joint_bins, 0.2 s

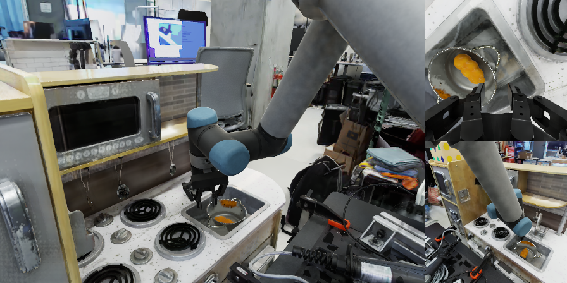R joints -198 -38 101 -161 -99 197, 643 -102 41, 8 -18 -98, 57 81 -11, 33. Camera 186 389 499, 62 -69 -36, -73 -68 4

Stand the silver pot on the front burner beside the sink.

128 133 128 118 126 131 79
